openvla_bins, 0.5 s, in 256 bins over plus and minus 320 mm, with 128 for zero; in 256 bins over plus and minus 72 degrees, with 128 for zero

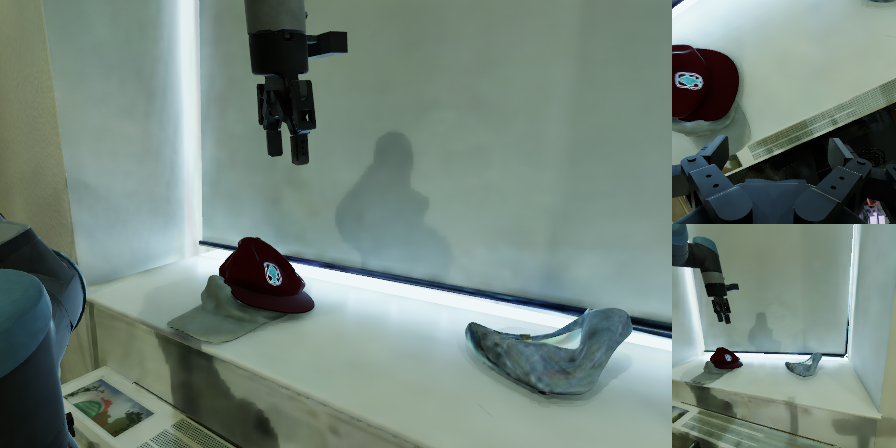R -69 -97 561, 4 95 32, 49 26 -83, 85. Camera 339, 0 -98 -20

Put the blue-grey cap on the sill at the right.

177 148 115 145 119 119 255
